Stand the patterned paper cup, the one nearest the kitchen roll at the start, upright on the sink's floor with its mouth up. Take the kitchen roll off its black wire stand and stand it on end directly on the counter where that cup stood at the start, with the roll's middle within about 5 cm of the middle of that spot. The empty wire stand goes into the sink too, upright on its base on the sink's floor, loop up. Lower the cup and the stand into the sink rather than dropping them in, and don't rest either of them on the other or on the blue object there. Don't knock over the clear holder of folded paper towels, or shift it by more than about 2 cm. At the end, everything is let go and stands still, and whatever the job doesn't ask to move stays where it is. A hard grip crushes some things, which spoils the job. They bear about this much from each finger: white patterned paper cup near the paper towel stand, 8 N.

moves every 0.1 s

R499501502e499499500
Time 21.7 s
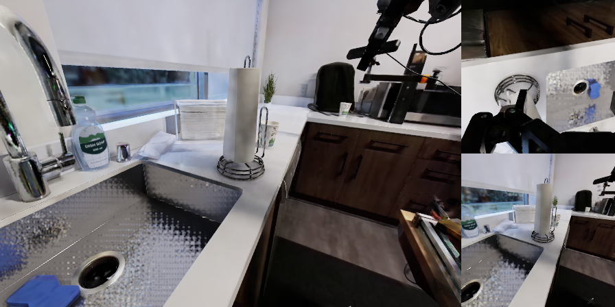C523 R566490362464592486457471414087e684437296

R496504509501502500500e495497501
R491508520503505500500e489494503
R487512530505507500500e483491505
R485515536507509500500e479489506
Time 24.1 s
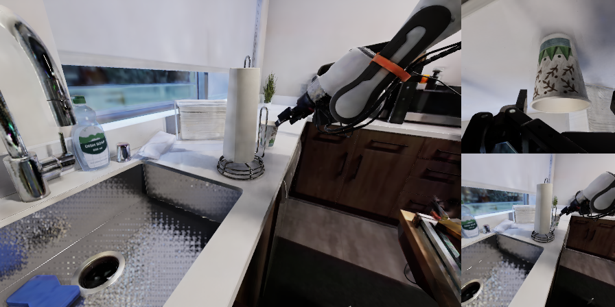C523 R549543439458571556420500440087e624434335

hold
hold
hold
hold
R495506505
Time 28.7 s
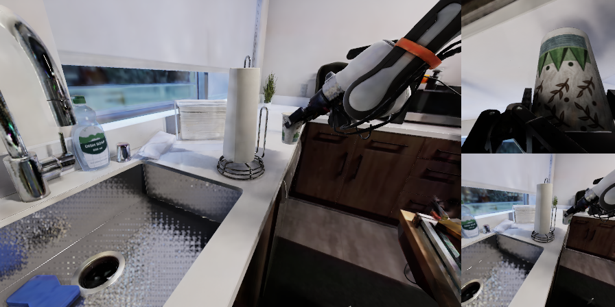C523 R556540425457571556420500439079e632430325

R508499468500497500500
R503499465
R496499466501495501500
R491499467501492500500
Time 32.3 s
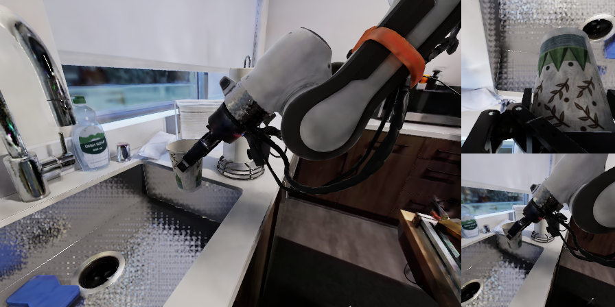C523 R469548351434574516475500403079e598443319

R464506506500499499500
R463507504
R463506504
R464507505500499499500
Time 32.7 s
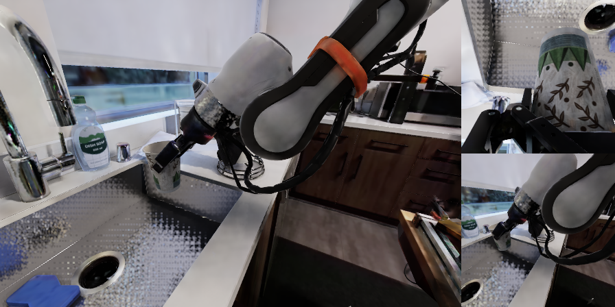C523 R455551353435574516477500403079e589451321

R464508504
R464510505
R465514505500499499500
R466516503
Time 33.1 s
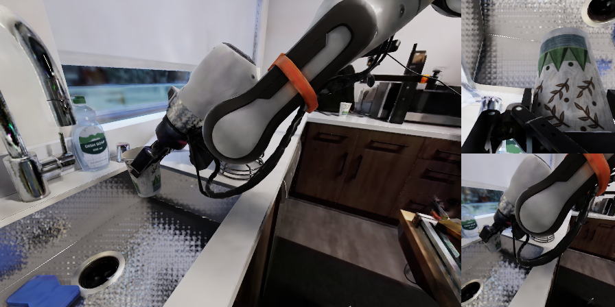C523 R441556354436575515478500403079e580461322

R468518504500498499500
R471522504
R473524504e480537501
R475526503
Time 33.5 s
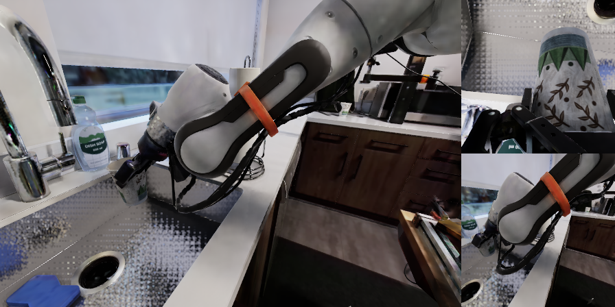C523 R430565356436576514479500402079e573475324

R478528501
R483531502
R486533503
R489533501
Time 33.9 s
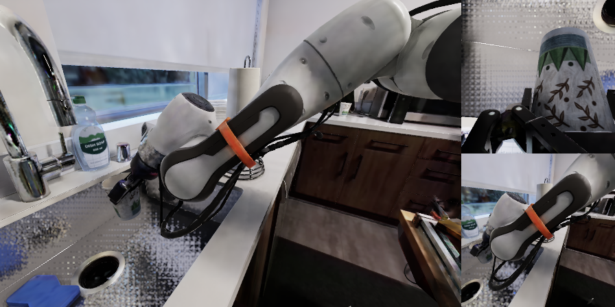C523 R424578356437576514479500402079e568490324

R491533500
R495519500
R496516501
R497516500
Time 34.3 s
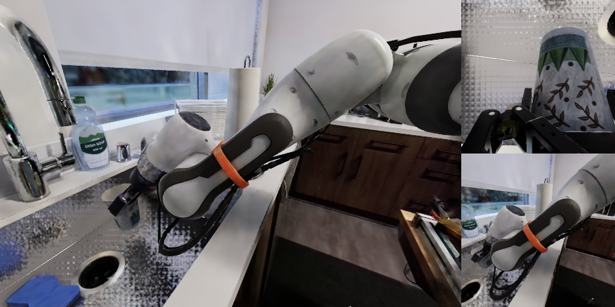C523 R422587356437576514479500402079e566499325

R497523500
R497515500
R496508500
R497507500
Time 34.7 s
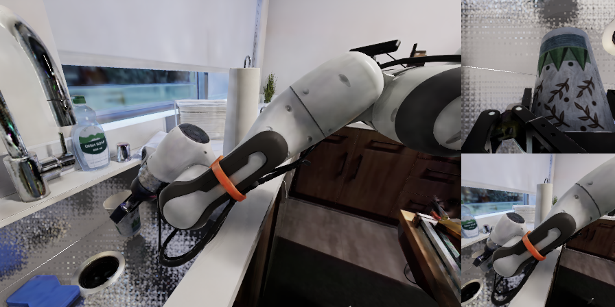C523 R422593357437576514479500402079e566506325

R498512499
R498511499
R498507499
R498506500
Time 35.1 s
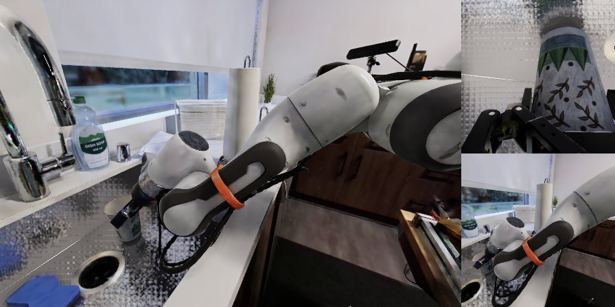C523 R422597356436576514479500402079e565510325

R499507500
R498508499
R498505499
R498502499
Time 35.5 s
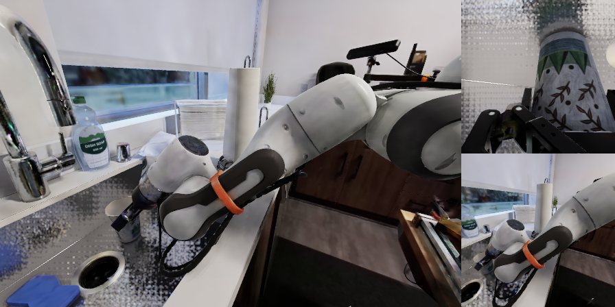C523 R421600357436576514479500402079e566513325

hold
hold
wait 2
R500501499500500500508
R501501499500500500508
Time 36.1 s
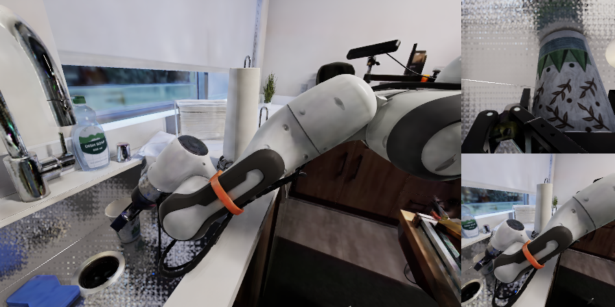C523 R421600356436576514479500402084e566513325

R501500500500500500506
hold
R506493498
R511486497
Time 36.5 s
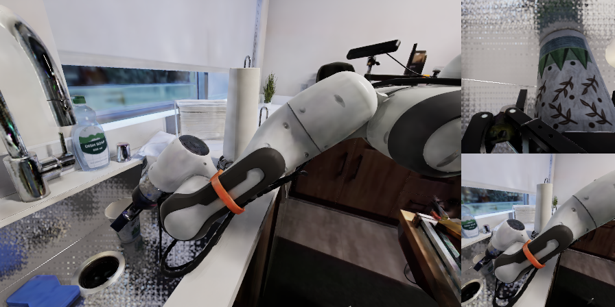C523 R422598356436576514479500402087e566509325

R519477495
R523474494
R529467491
R533461489
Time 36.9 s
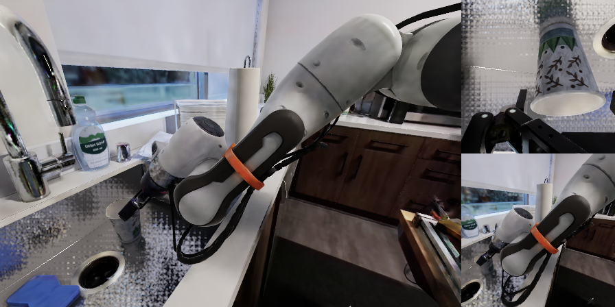C523 R430588355436576514479500402087e567491324

R535456487500499501500
R534456486500498502500
R533457486
R533457487500499502500
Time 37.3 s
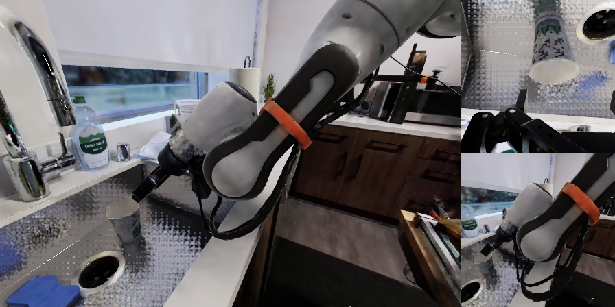C523 R443569350434574513480500402087e576467322

R533455488501499502500
R535457488501499502500
R536459491501499502500
R537458492500500502500
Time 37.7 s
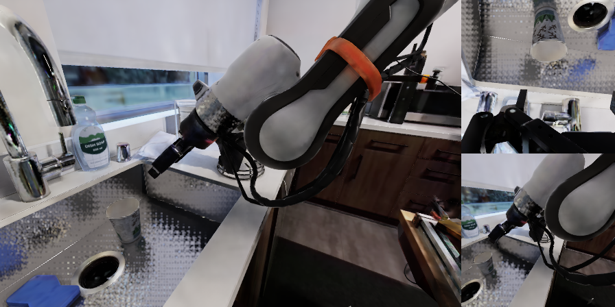C523 R458547346431571514481500402087e593447319

R537459493
R537458492500501501500
R538459494
R538460493500501501500
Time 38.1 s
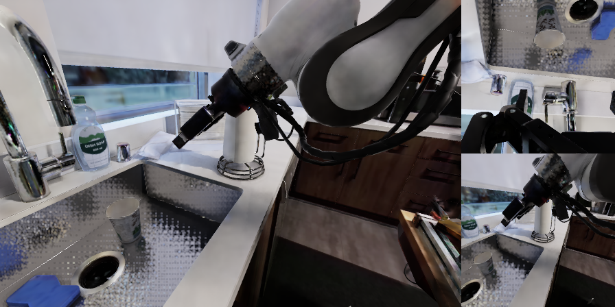C523 R473529345430570515479500402087e612435315

R539461495
R539461496501500501500
R539460496
R539460498501501500500
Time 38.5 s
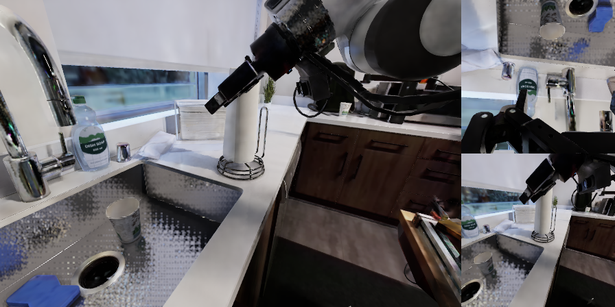C523 R489512344429568516478500402087e634428313

R539462501500501501500
R539463506501501501500
R534472514501502501500
R528477517501504500500
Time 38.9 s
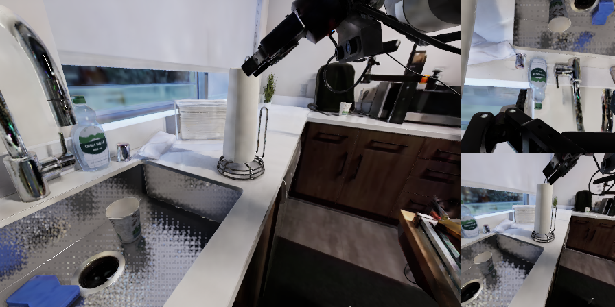C523 R503497349428567519474499403087e654427309

R522484521501507500500
R520487523501510500500
R517489523501511500500
R516492526501511500500
